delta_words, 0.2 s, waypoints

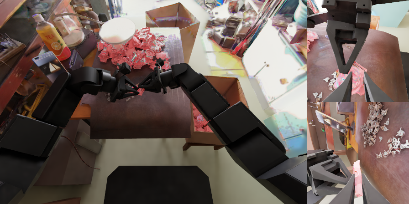R -50 442 331, -93 36 -6, 35 93 7, 11. L -69 433 303, 80 59 16, 19 1 -98, 19. Base. Camera 921, 0 86 50, 100 0 0

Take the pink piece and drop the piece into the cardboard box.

R right 1 down 2 tipaway 0 close 11 L left 3 up 5 near 3 cw 1 open 1 B500500500
